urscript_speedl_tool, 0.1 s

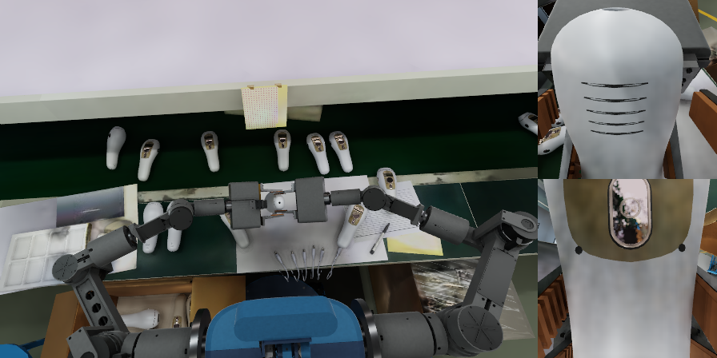R 11 896 374, -95 31 6, 6 37 -93, 51. L 12 862 357, 95 26 16, 5 40 -92, 68. Camera 1124, -2 89 46, 100 2 0

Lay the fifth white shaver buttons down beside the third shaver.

speedl(in_tool([-0.001, 0.003, 0.001, 0.00, 0.00, 0.00]), a=5) # right
rq_move(218) # right
speedl(in_tool([0.000, 0.000, 0.000, 0.00, 0.00, 0.00]), a=5) # left
rq_move(150) # left
